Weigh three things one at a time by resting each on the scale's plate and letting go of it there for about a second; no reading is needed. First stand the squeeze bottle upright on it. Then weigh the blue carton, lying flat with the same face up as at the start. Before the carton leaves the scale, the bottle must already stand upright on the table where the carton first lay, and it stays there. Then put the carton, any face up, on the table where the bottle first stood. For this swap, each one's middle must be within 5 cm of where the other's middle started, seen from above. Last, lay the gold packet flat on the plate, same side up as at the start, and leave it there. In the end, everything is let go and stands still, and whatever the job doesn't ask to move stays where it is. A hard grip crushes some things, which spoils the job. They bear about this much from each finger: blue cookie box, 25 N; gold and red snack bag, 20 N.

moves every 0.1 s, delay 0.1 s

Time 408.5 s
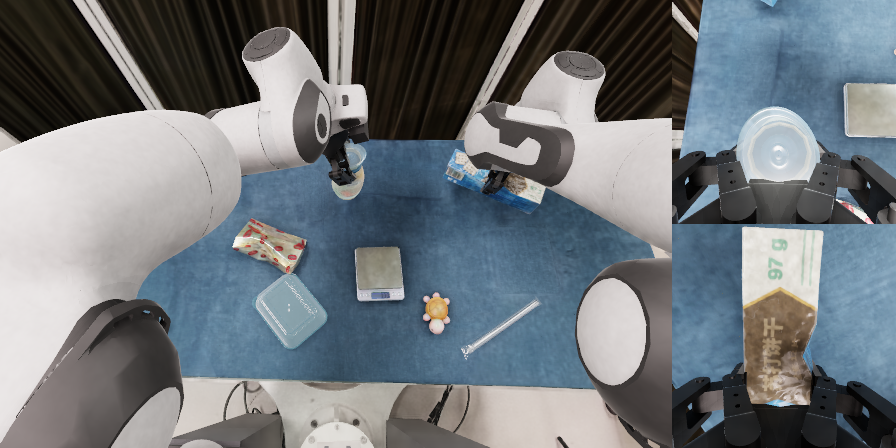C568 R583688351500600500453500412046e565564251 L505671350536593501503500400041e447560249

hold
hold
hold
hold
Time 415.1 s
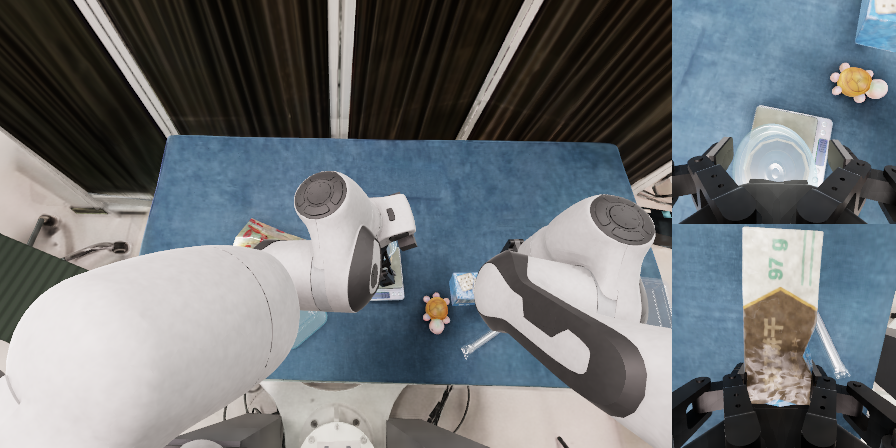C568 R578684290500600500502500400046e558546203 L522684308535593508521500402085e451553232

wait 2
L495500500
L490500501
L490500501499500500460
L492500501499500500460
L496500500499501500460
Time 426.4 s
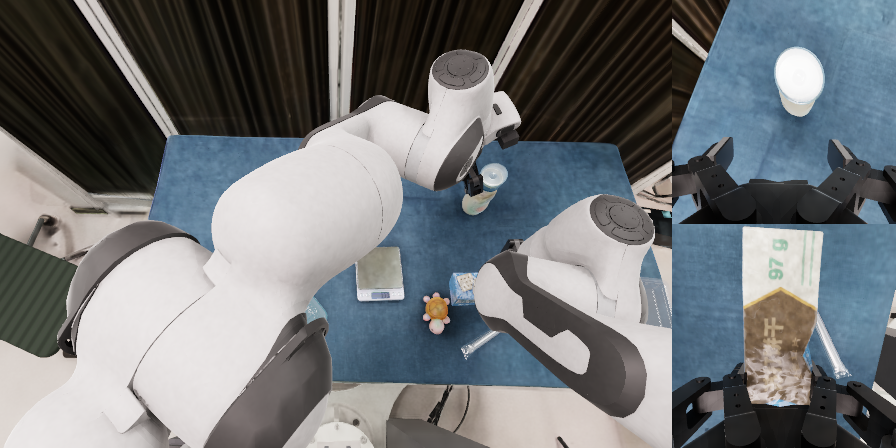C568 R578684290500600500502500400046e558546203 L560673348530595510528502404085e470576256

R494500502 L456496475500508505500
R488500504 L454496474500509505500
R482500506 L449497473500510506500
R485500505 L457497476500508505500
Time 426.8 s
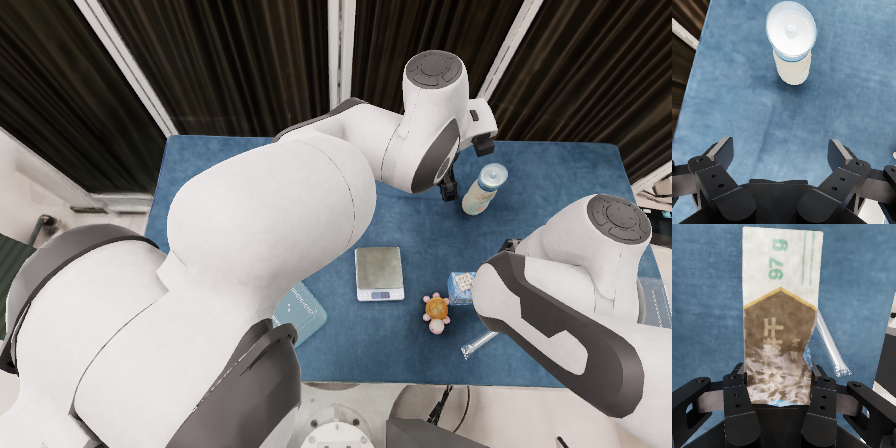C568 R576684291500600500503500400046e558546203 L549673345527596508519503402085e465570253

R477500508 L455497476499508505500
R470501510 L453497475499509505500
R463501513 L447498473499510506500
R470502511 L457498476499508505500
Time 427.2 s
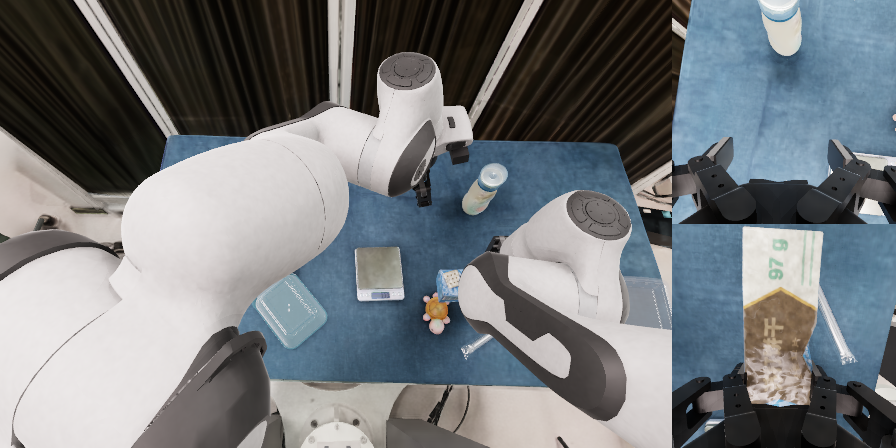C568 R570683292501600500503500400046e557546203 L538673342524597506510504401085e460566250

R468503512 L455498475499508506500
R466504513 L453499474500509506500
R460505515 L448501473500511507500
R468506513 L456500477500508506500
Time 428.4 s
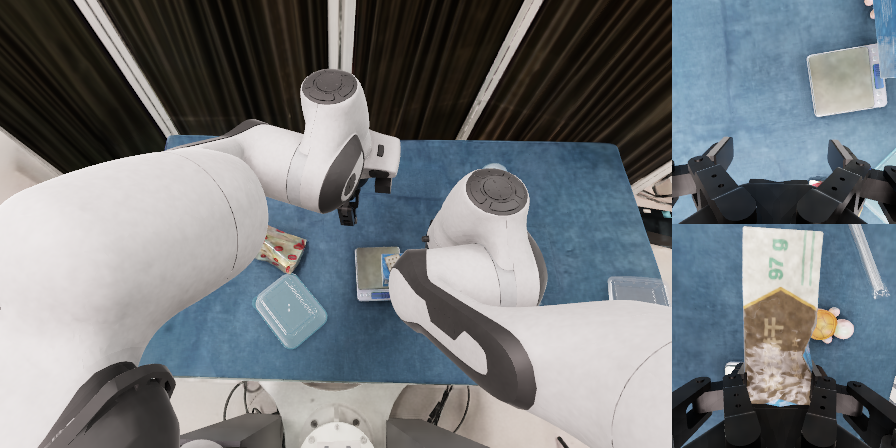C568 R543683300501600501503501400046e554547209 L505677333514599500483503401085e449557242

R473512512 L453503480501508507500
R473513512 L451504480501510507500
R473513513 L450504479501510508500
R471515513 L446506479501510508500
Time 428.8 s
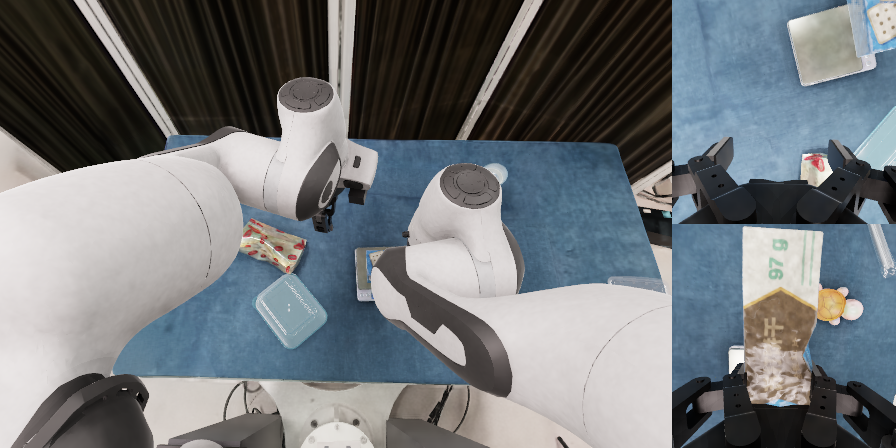C568 R536684302501600500502500400046e553547213 L494679330509600499475501403085e447555239

R471517514 L445507478502511508500
R476516513 L454506480502509507500
R478517514 L454507480502507506500
R479518514 L454508480502506505500
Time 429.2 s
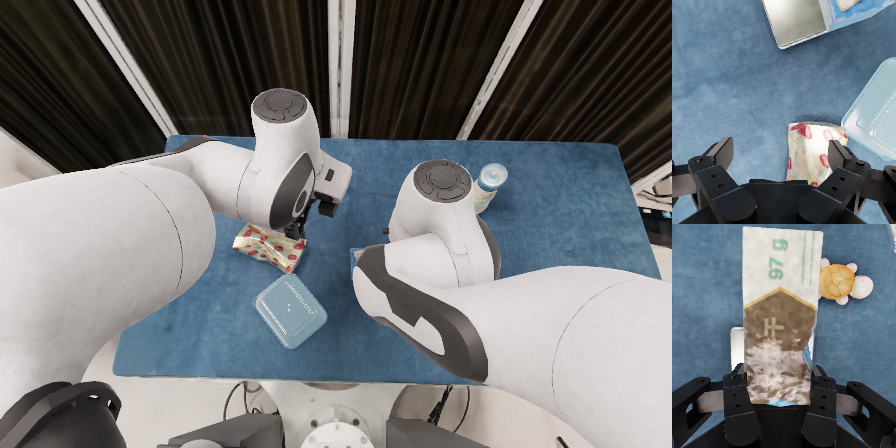C568 R528686303500600499502499400046e552548218 L482682327504600498466499406085e444553237

R484516513 L463506484502504504500
R484516512 L463507484502503503500
R486516511 L466507484502502503500
R488514510 L471505485502501503500
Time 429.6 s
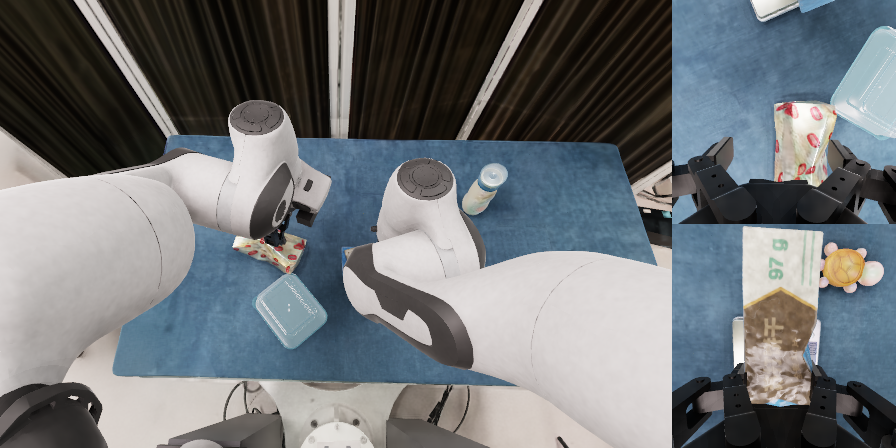C568 R524689305500600499502499400046e551549222 L473685325502600498463499407085e442553236

R489513510 L473506485502501502500
R490512509 L475505487502501502500
R491511509 L477505487502501502500
R492510508 L481503488502501502500
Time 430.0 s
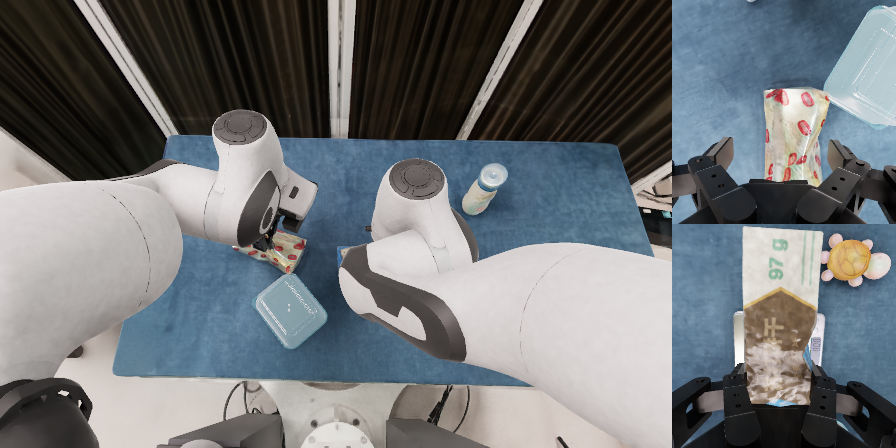C568 R523690306501600498502498400046e551550225 L467688323502600498463499407085e441552236

R494509508 L483502488502501502500
R494508507 L484502489
R495507507 L484502489
R496507506 L484502489
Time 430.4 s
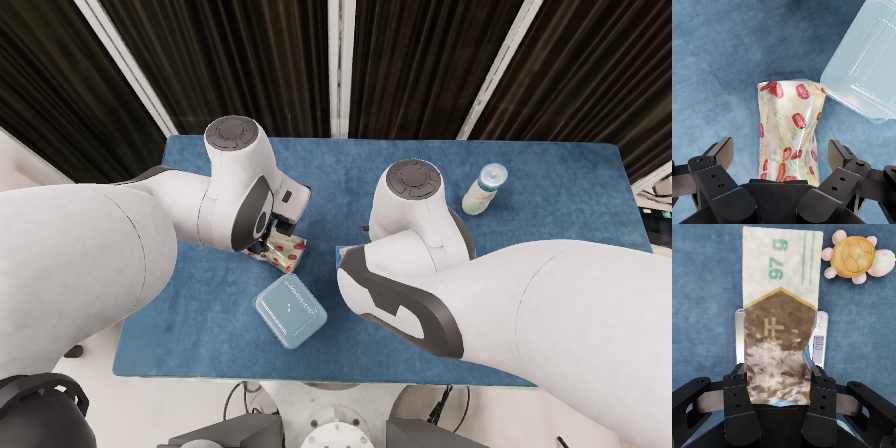C568 R522691306501600499502499400046e551550226 L464689323502600499462499407085e440552236

R498505504 L485502489
R500503503 L485503489
R502501502 L487501490
R503499501 L489500490
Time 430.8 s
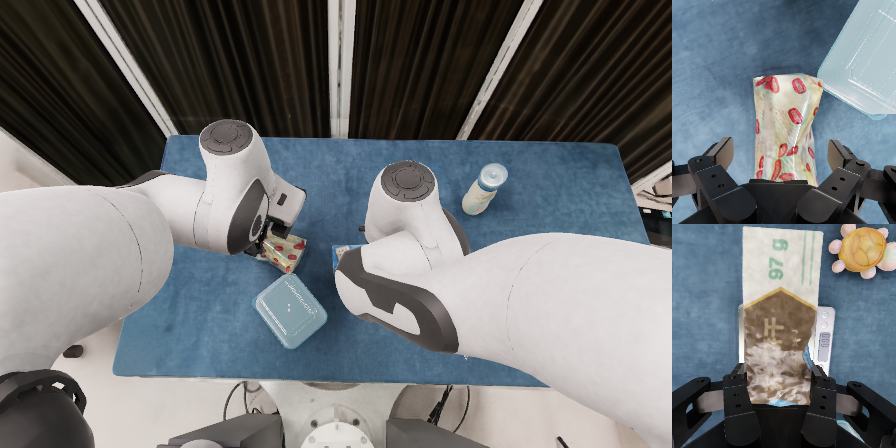C568 R520693308500600500503500400046e550551228 L462690322502600499462499407085e440552236

R502498500 L490499491
R501498499 L491499491
L491499492
L491499491
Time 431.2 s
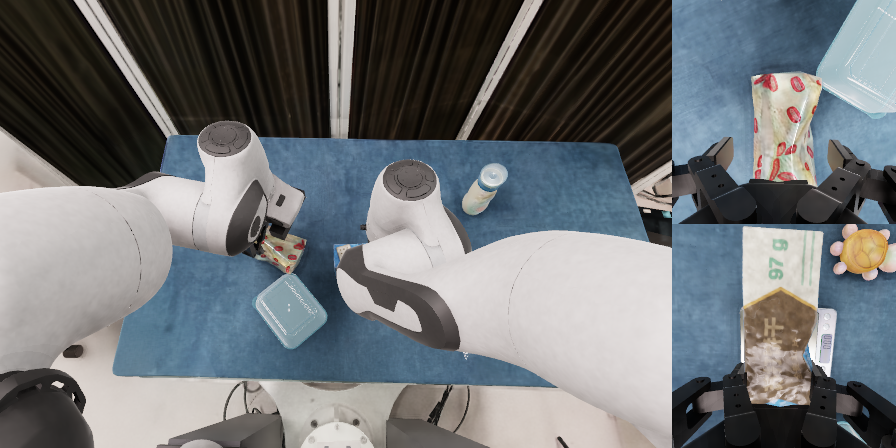C568 R521693308500600500502500400046e551551229 L462691322502600499462500407085e440552236

L492498492
R501498499 L495498494
R501498499 L498497497
R501498499 L500498499
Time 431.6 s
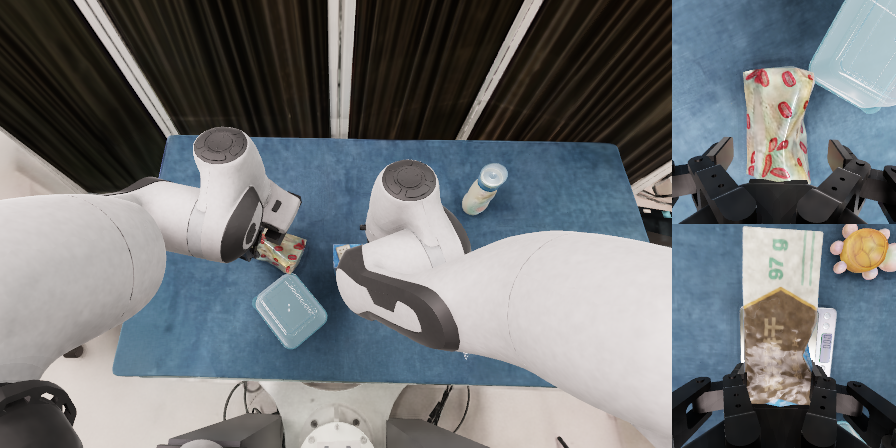C568 R521693308500600500502500400046e551551229 L460691320501600500461500408085e439552234

R501498499
R501499499
R501499499 L501502501
L501502501
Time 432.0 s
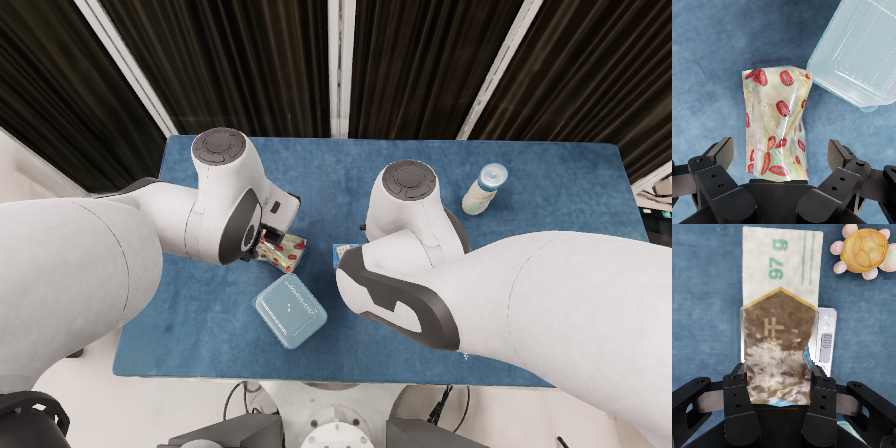C568 R520693308500600500502500400046e551551229 L459690319500600500461500408085e439551233

L501502501
L501502501
L501502501
R501500498 L501502501
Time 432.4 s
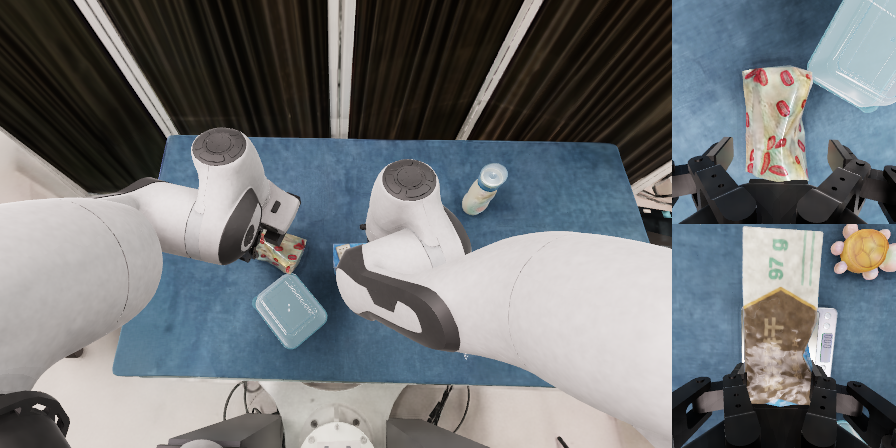C568 R520693308500600500502500400046e551551228 L459690319500600500462500408085e439551233

R501500498 L501502501
R501500498 L501502501
R501500498 L501501501
L501501502
L501500502
L501500502
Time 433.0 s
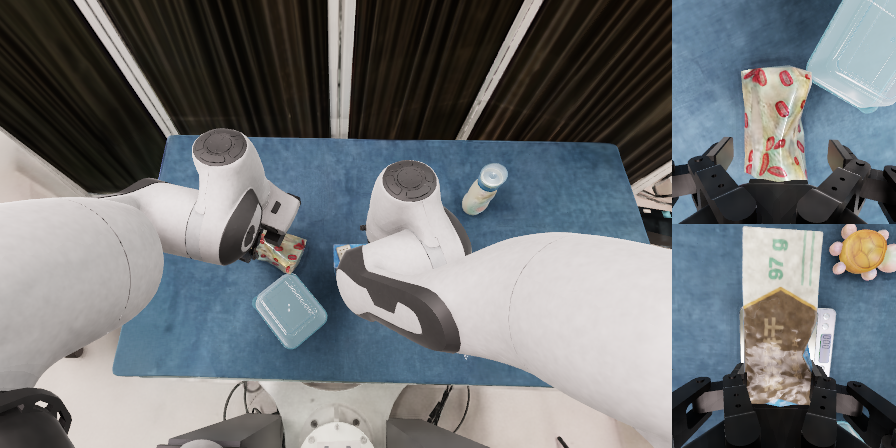C568 R521693308500600500502500400046e551551228 L459690319500600500462500408085e439551234

L501500502
L501500502
hold
hold
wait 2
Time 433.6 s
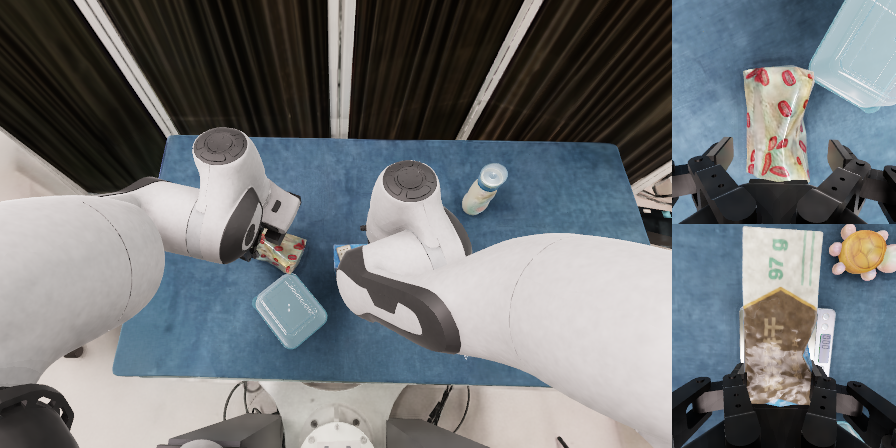C568 R521693308500600500502500400046e551551228 L459691320500600500462500408085e439552235

hold
R500508500 L501508499
R500515500 L501516500
R500521500 L501528500
R499526502 L501537500
R497524504 L501531500
R496523505 L500530500
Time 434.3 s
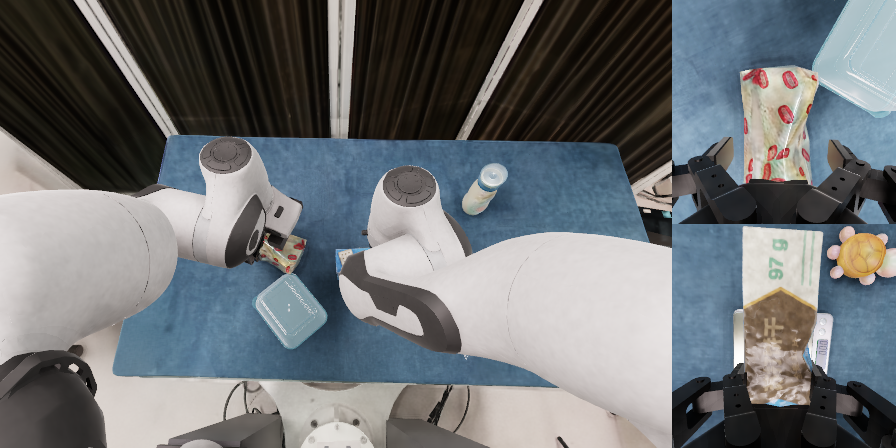C568 R522696306501600499504499400046e551552230 L460697320500600500461500408085e440554239

R495521505 L500526501
R494518506 L501521502
R494515506 L500519502
R494513506 L500516502
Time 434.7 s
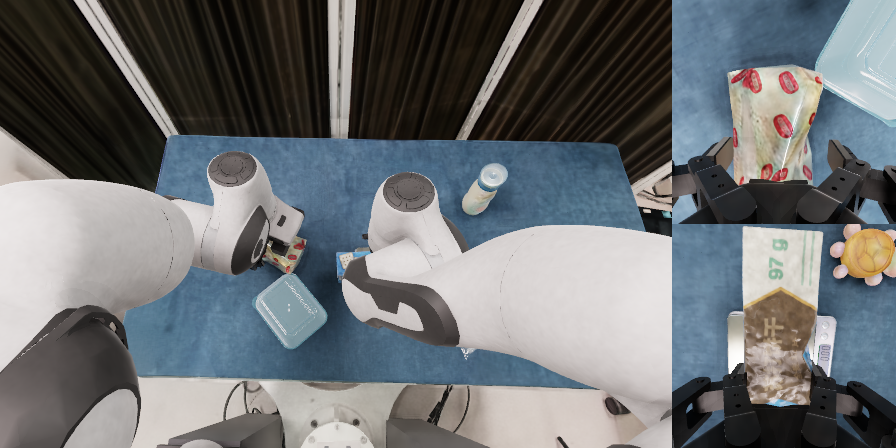C568 R522700306501600499504499400046e551553233 L460705319500600500461500408085e442557245

R494512507 L500514502
R494511507 L500510502
R493510507 L500508503
R493509507 L501508503
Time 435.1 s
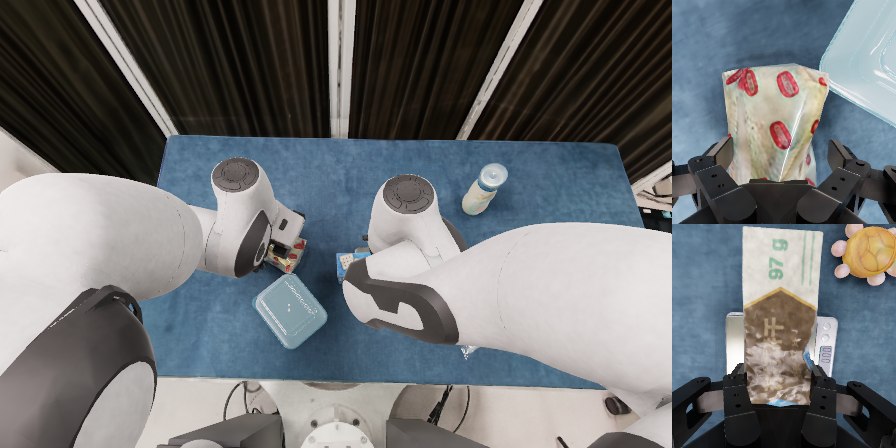C568 R522701306501600499504499400046e551553234 L460709320500600500461500408085e443559249

R493508507 L501509503
R494508507 L500510502
R494508507 L500509502
R494508506 L500507500
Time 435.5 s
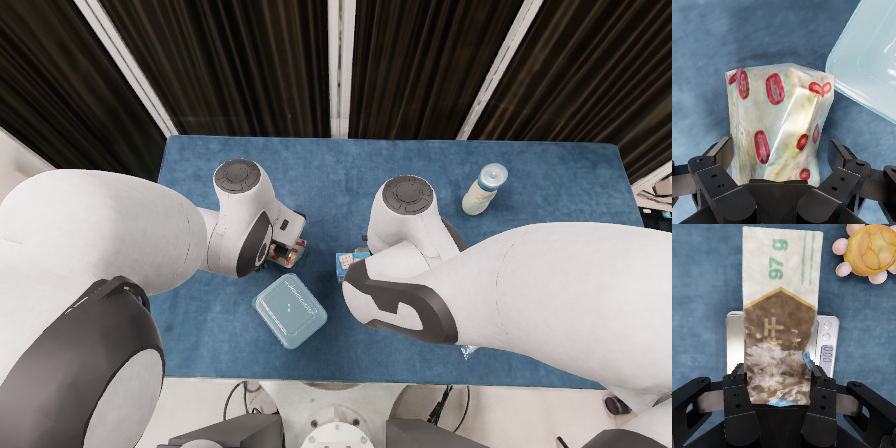C568 R522701306501600499503499400046e551554235 L460711321500600500461500408085e443560250

R495506505 L500505499
R497503504500501501539 L499504498
R499501503500501500539 L499504498
R500499502500501500536 L499504498
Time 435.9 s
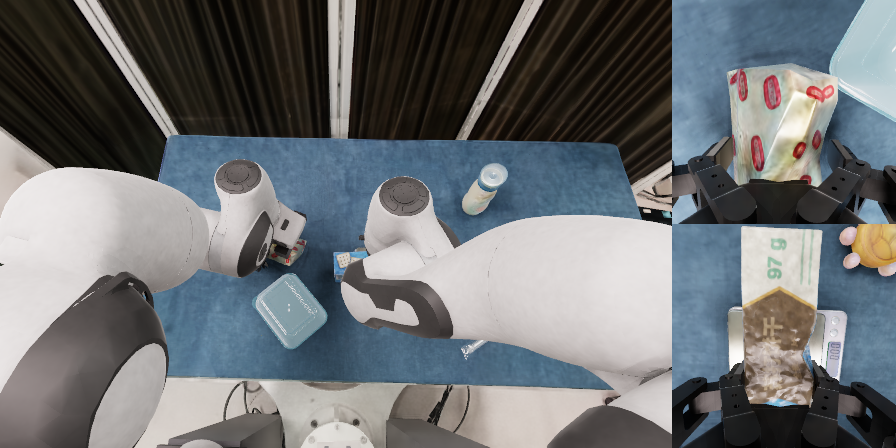C568 R521703307500600500502500400054e550555237 L460712321500600500461501408085e443561251

R501499500500500500527 L499504498
R501499499500500500518 L499503498
R501499498500500500509 L499503498
R501499498 L499502498
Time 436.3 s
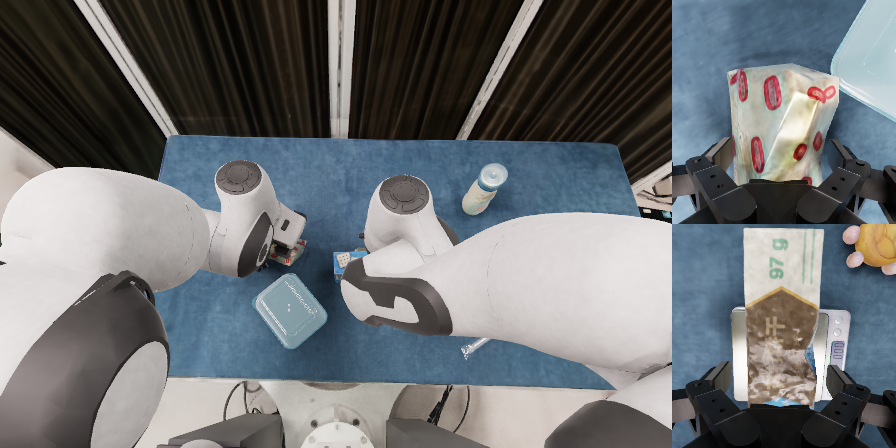C568 R521703308500600500502500400085e550555238 L460712321500600501462501408085e443561251

R501499498 L499502498
R501499498 L499501498
R501499498
R501499498
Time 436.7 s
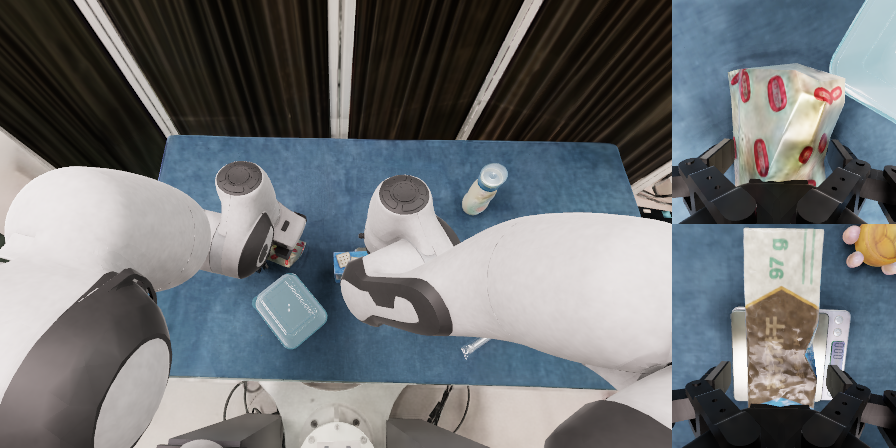C568 R521703308500600500502500400085e550555238 L460713321500600500462500408085e443562252

R501499498
R501499498
R501499498
R501499498
R501499498
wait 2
R500498500
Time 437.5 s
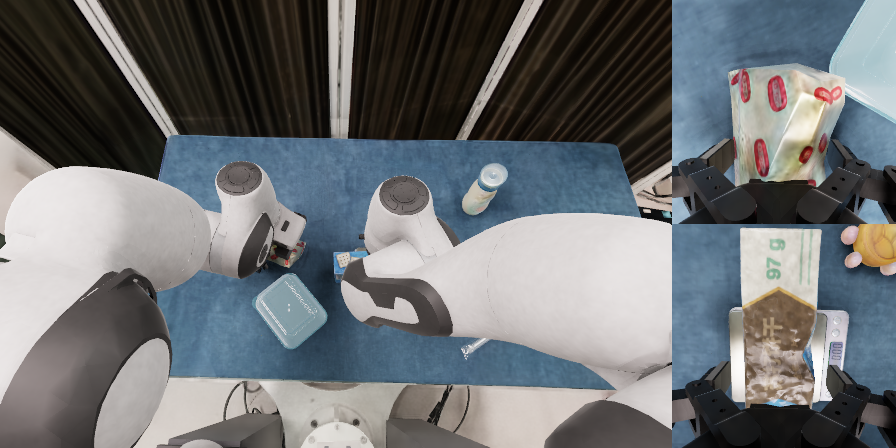C568 R521703308500600500502500400085e550555238 L460713321500600500462500408085e443562252

R500498500
hold
hold
hold
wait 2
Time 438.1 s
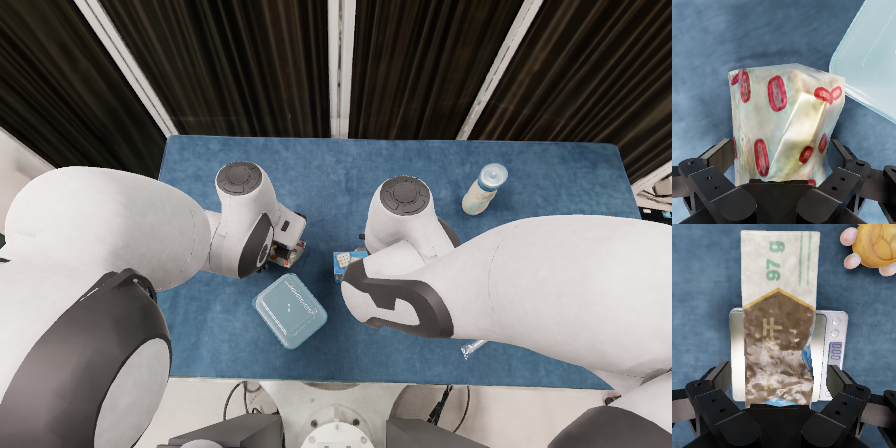C568 R521703308500600500502500400085e550555237 L460713321500600500462500408085e443562252

hold
R499500500500500500460 L499498500500500500460
R499500500500500500460 L499497500500500500460
R499500500500500500464 L499495499500500500460
R499500500500500500474 L499496498499500500469
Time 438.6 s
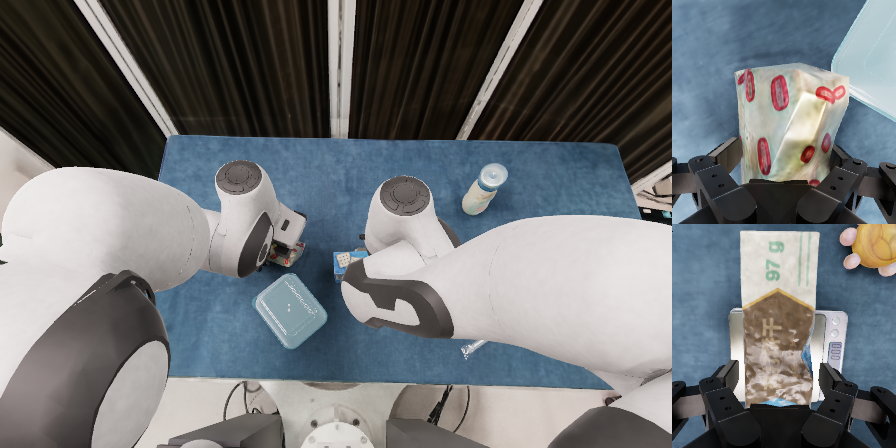C568 R521703308500600500502500400067e550555237 L460712321500600501462501408068e443561251

R499500500500500500484 L498498495498500501478
R499500500500500500493 L498500492497500501488
L497502490497500501500
L498502491497500501500
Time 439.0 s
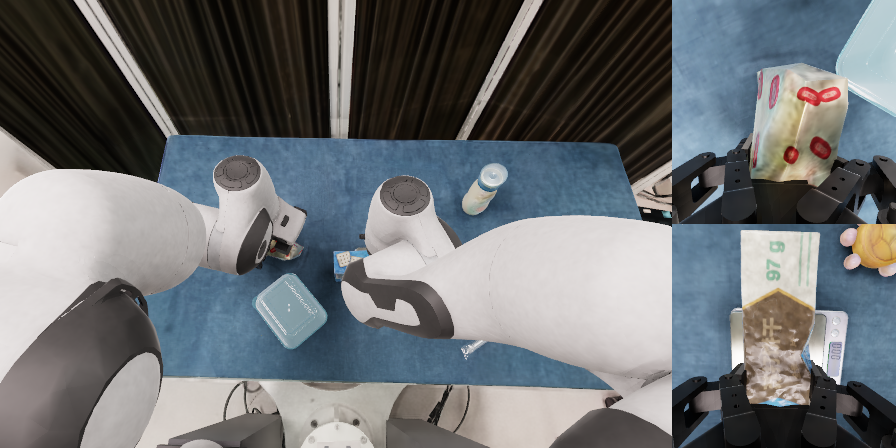C568 R521703308500600500502500400046e550555237 L461709323501600502462502408041e443560250

L498502491
L498502492
R499494500 L498493492
R499486500 L498484492
R500473500 L498466493
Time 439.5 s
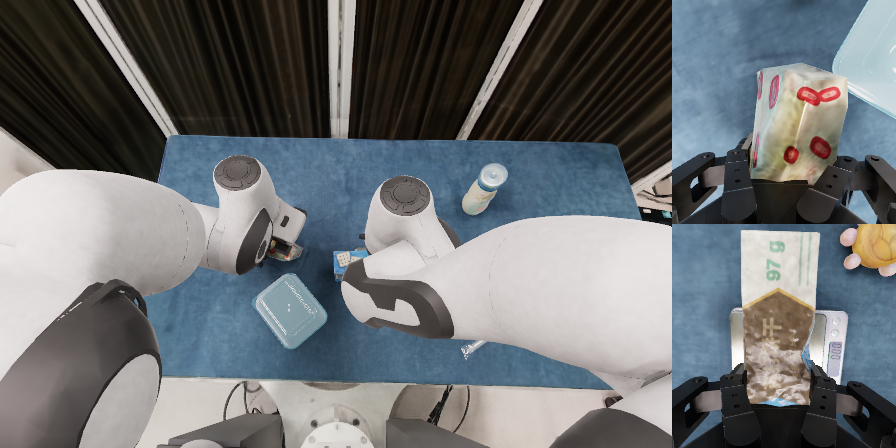C568 R521702308500600500502500400046e550554236 L460709322500600501461501408042e443559249

R501460499 L499449496
R502459499 L500440499
R504463499 L500441500
R505472498 L500449499
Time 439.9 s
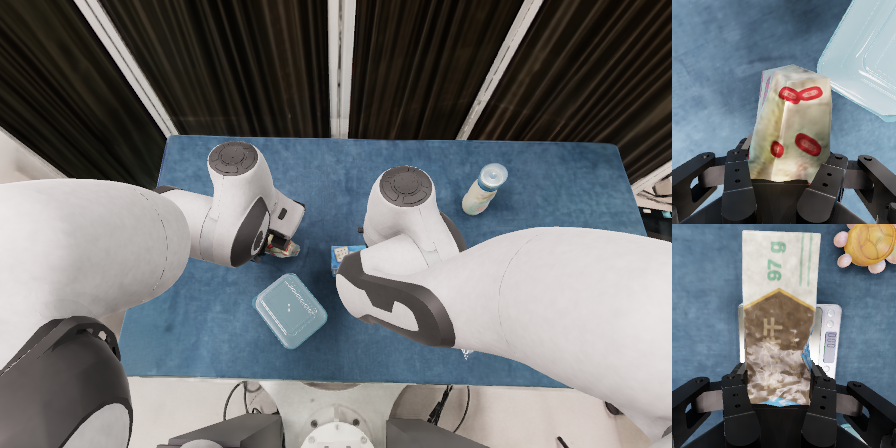C568 R520695308500600501501501400046e550552231 L460699321499600499461499408042e441555242

R505481497 L500460498
R505487496 L500470498
R505492496 L501476499
R504494496 L501479499
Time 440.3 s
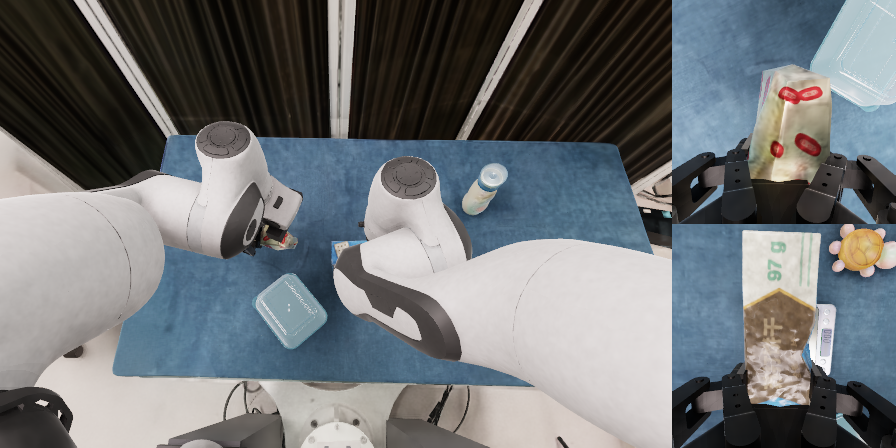C568 R520689308500600502501502400046e550550225 L460688321499600499461499408042e439551233

R504495497 L501481500
R504496497 L501481500
R504496498 L501481501
R504496498 L502481501
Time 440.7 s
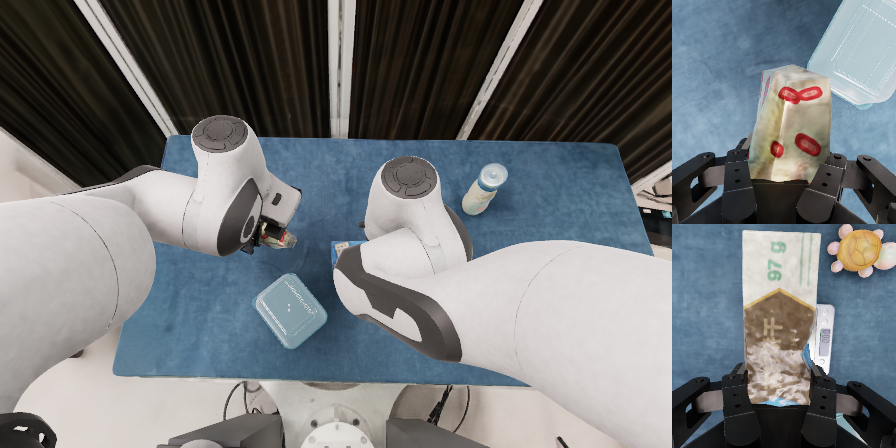C568 R520689308500600501501501400046e550550225 L460685320499600499461499408042e439550231

R504496499 L502482502
R502496500 L502485502
R501498500 L502488502
L502490502
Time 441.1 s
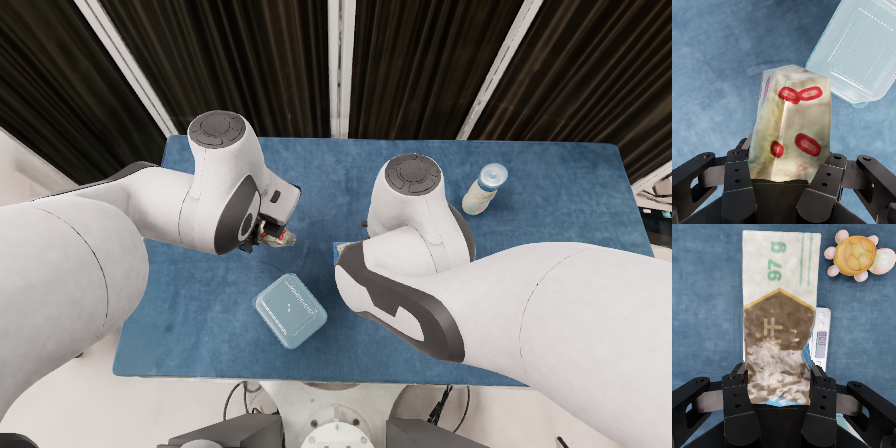C568 R521688308500600500502500400046e551550224 L460683320499600499461499408042e438550229

L502492502
L502493502
L502494502
L502497502
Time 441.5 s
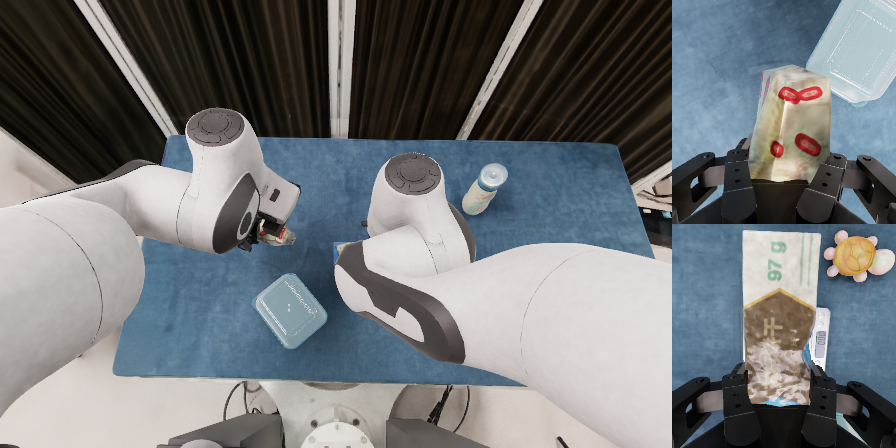C568 R521688308500600500502500400046e551550224 L460681320499600500461500408042e438549228

L502499501
hold
L502501501
L502501501
L502501501
L502501501
L502501500
L501502500
L501502500
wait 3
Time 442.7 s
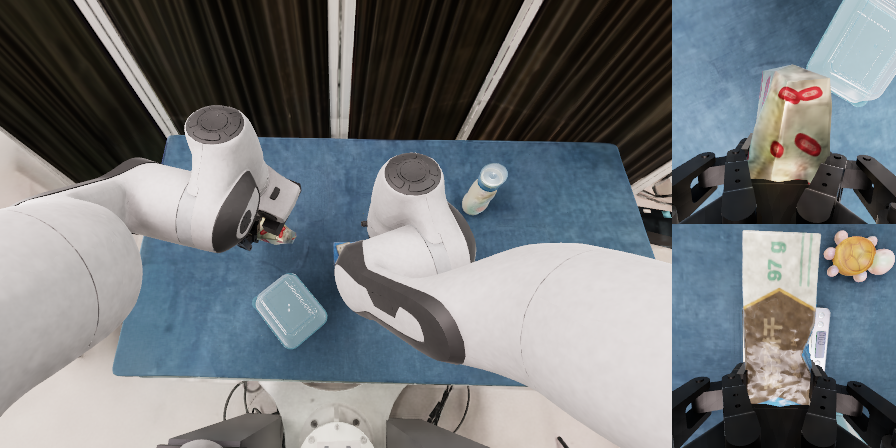C568 R521688307500600500502500400046e551550224 L460680320500600500462500408042e438549227

hold
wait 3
R496499510 L502499492
R492499519 L503500483
R487499533 L505500476
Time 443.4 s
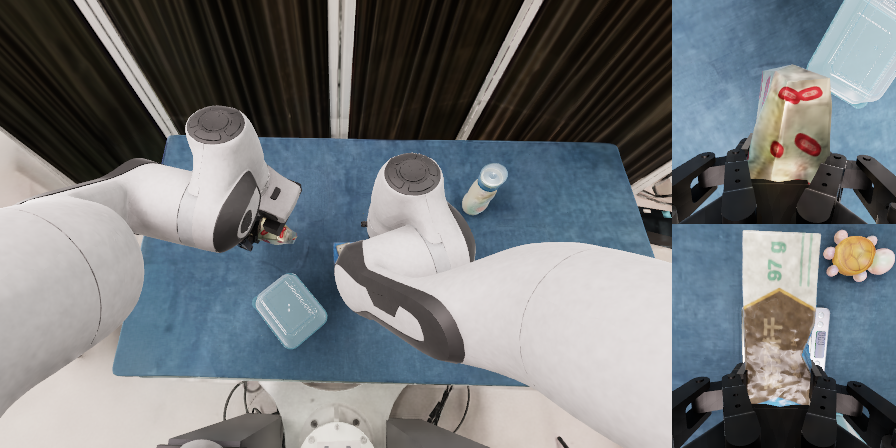C568 R521688308500600500502500400046e551550225 L460681320500600500462499408042e438549227

R482500543 L504499471
R482502544 L503496471
R482504547 L502495475
R481504548 L502494479
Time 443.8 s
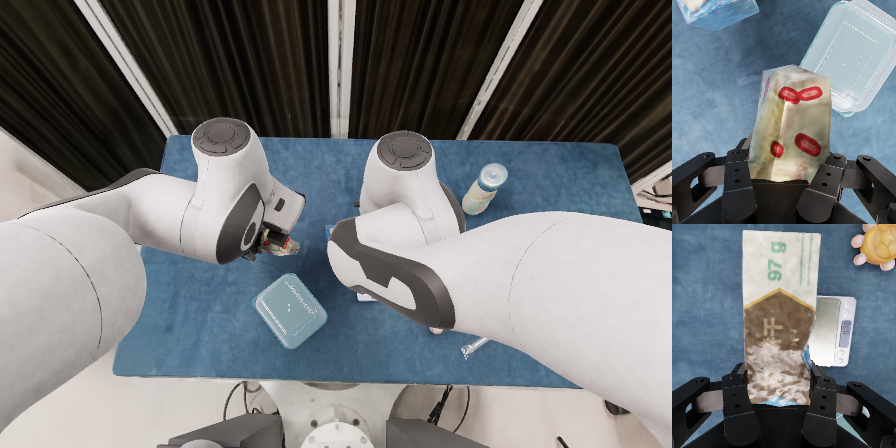C568 R516687318498600501502501400046e550552231 L462682315499600498461498408042e438549225

R481504550 L502495482
R480504552 L502496486
R479503553 L502497489
R481503548 L501497492
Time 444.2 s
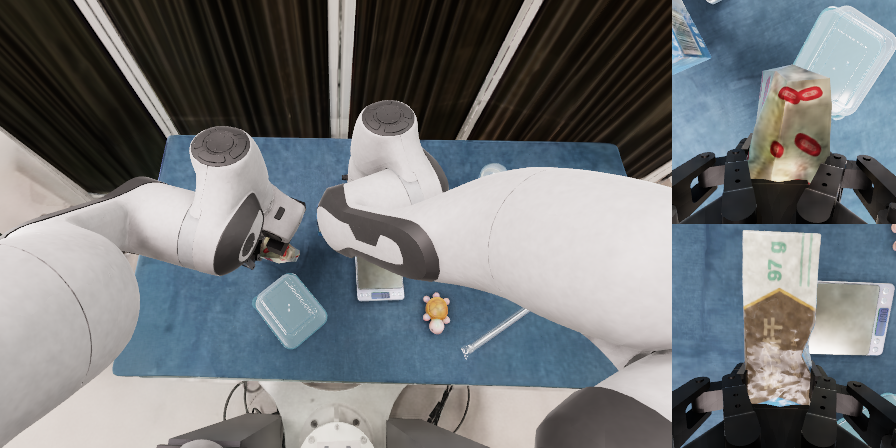C568 R511687330497600500502500400046e550557241 L462681311499600498461498408042e437548222

R482510548500500497500 L501497493
R483516547500500497500 L501497494
R487515538500500496500 L501498495
R490524531500500496500 L501498498
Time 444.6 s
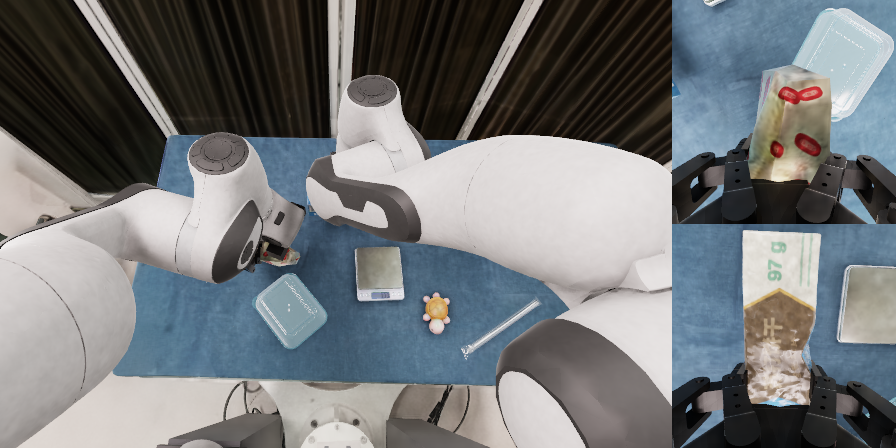C568 R506689342497600500502500400046e548563250 L462681310500600499462499408042e437548220

R493531525500500496500
R495534518500500496500
R497535514501500496500 L499501502
R497531512502500497500 L499502502
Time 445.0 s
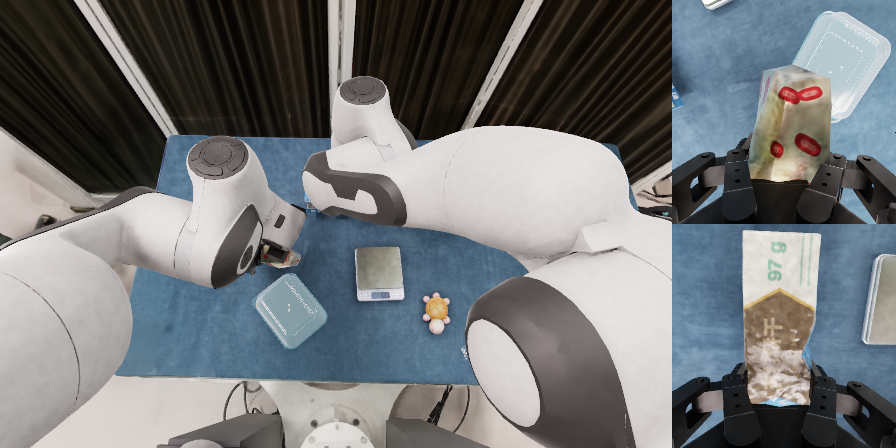C568 R505698346497600498502498400046e547570258 L463680309500600500462500408042e437547218

R497526512503500497500 L499502501
R497519511504500497500 L500502501
R498514511504500497500
R498507511504500497500
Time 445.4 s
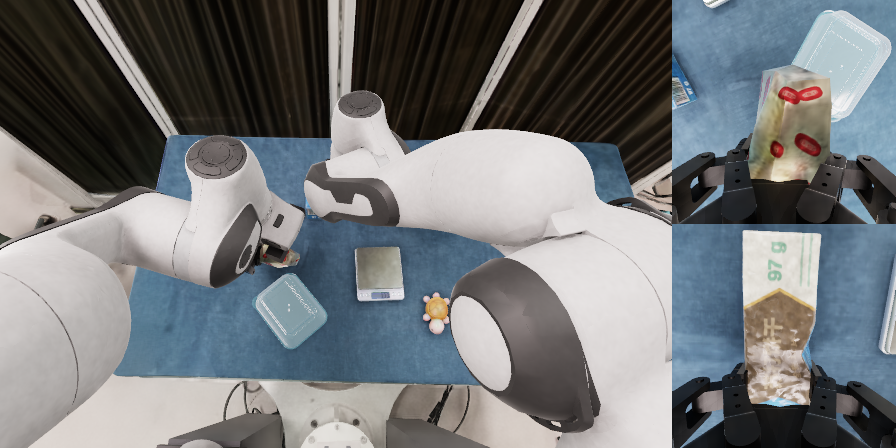C568 R504707347498600497502497400046e546575262 L462680309500600500462500408042e436547218

R498503510504500497500
R498502510504500497500
R498502510503499497500
R498502510503499497539
R498502510503499497539
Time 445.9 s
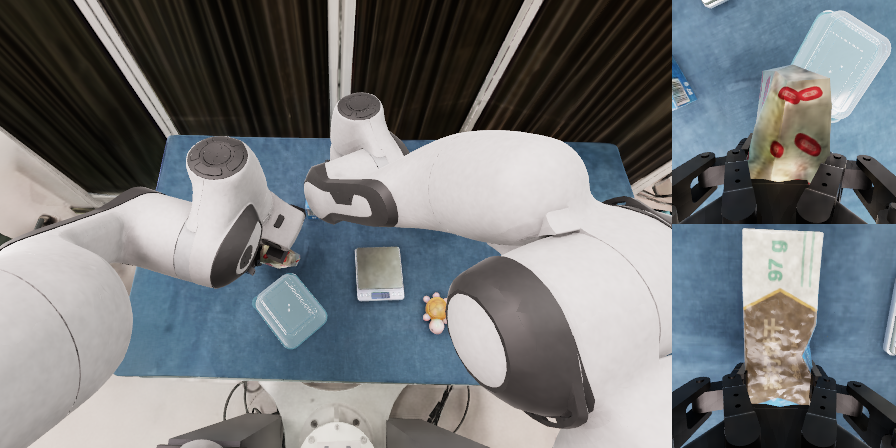C568 R504707347498600497502497400047e545575262 L462680309500600500462500408042e437547218

R498502508503500498536
R498501505502500499527 L500499502
R499500502501500500518 L500499502
R501499501500500500509
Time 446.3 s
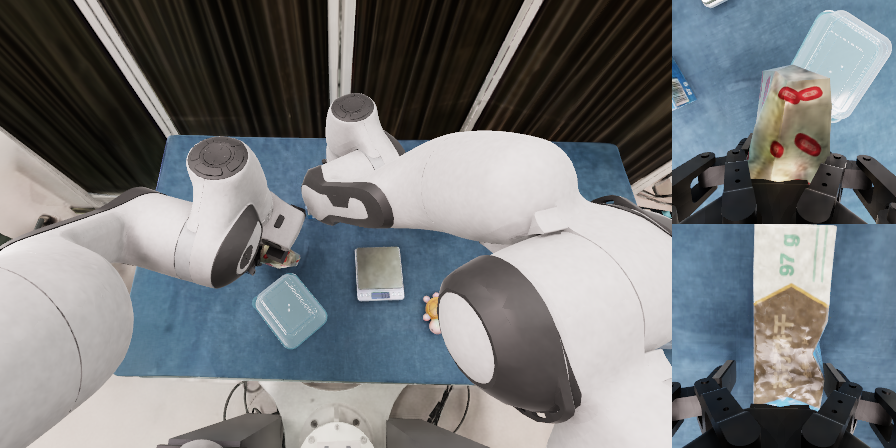C568 R504708349500600500502500400080e544576263 L462681309500600500462500408042e437547219

R502498500
R502498500
R501499499
R500499498
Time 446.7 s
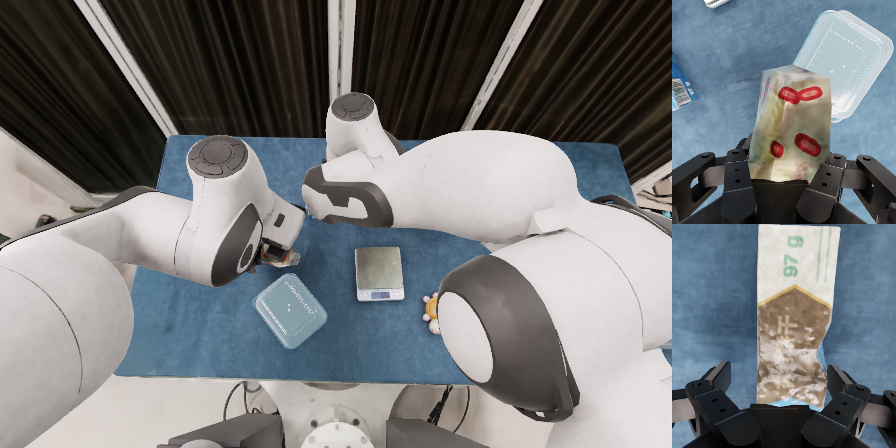C568 R504708350500600500502500400085e544576263 L462680309500600500462500408042e437547219

R500499498
R500499498
R500499498
R500489498
R500480498
R500468498
R501460496
R501458495
R500462493
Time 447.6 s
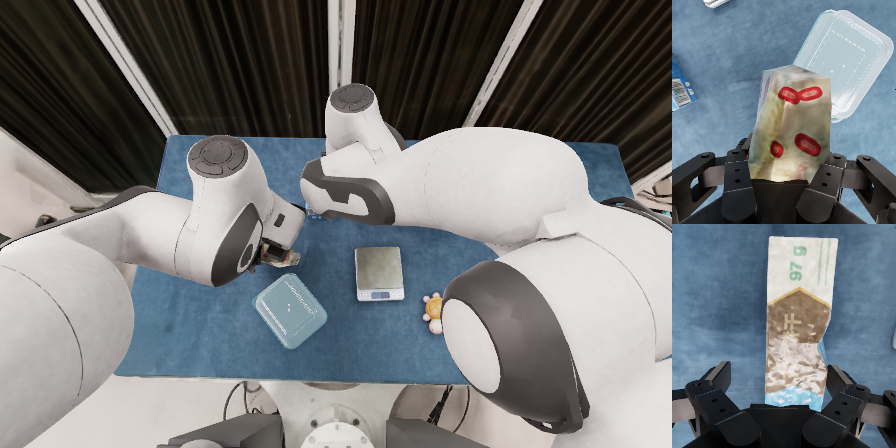C568 R504702351501600501502501400085e544574261 L462680309500600500462500408042e437547219

R500472492
R500479490
R500484490497500502500
R500485490497500502500
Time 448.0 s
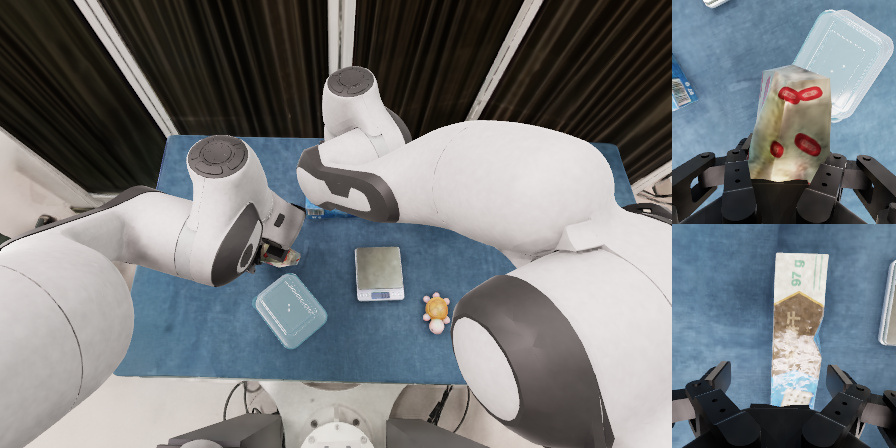C568 R504694352502600502502502400085e545571258 L462680309500600500462500408042e437547219

R500485490497500502500
R500484490497500502500
R499484490497500502500
R499484490497500502500
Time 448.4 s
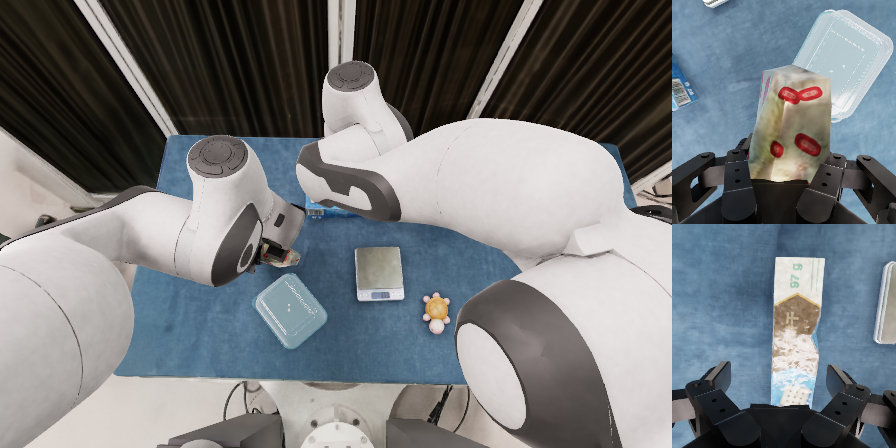C568 R504691352502600502502502400085e545570257 L462680309500600500462500408042e437547219

R499487490497500502500
R499490490497500503500
R499493491497500503500
R499494491497500503500
